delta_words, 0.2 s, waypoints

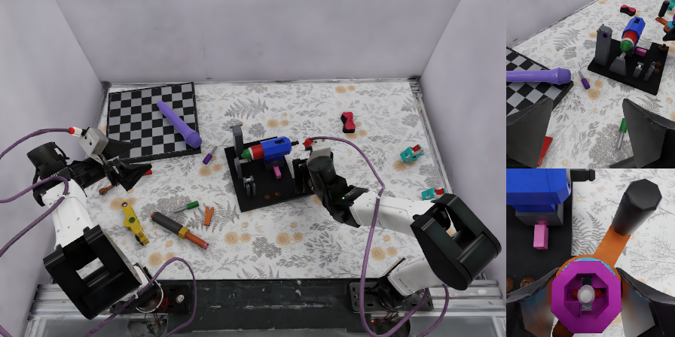R 135 876 508, -21 50 84, 97 0 25, 57. L -301 727 478, 75 9 65, 66 -1 -75, 79. Camera 963, -2 86 51, 100 2 0

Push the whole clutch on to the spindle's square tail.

R right 2 up 10 away 7 tipnear 3 cw 2 tipleft 4 close 13 L right 0 tipaway 0 close 1
